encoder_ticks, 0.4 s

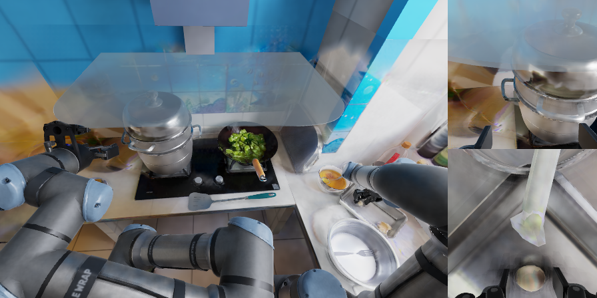R joints -125 -113 -113 -42 91 -26, 381 -727 233, 5 -1 -100, -16 -99 0, 47. L joints -11 -30 -126 -97 34 70, 374 365 641, 84 0 -54, -1 -100 -2, 88. Camera -73 -4 1109, 68 -4 -73, -3 -100 3
627,763,767,1574,3088,1751,47,1920,1707,612,949,2438,2847,88

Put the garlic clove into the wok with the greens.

628,762,764,1578,3088,1751,7,1920,1707,612,949,2438,2847,88
